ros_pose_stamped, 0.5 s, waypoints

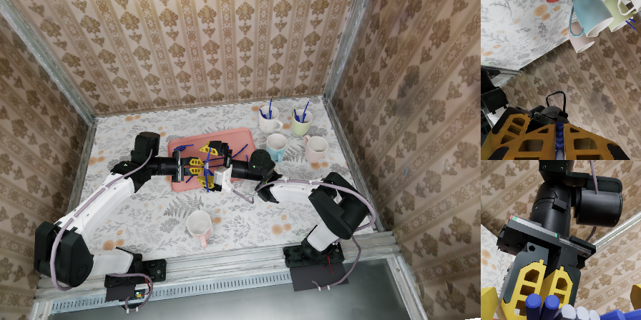R 245 40 269, 19 97 13, 53 -21 82, 92. L 262 49 226, 14 -89 -43, 87 -9 48, 3. Camera -192 -49 961, 54 -4 -84, -10 -100 -2
right_pose: {position: {x: 0.2451, y: 0.0403, z: 0.2691}, orientation: {x: -0.251, y: -0.610, z: -0.737, w: 0.149}}
right_gripper: {position: 0.0921}
left_pose: {position: {x: 0.2623, y: 0.0488, z: 0.2259}, orientation: {x: 0.704, y: 0.467, z: -0.221, w: 0.487}}
left_gripper: {position: 0.0030}

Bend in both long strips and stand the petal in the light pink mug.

right_pose: {position: {x: 0.2261, y: 0.0250, z: 0.2855}, orientation: {x: -0.365, y: -0.611, z: -0.659, w: 0.244}}
right_gripper: {position: 0.0930}
left_gripper: {position: 0.0000}
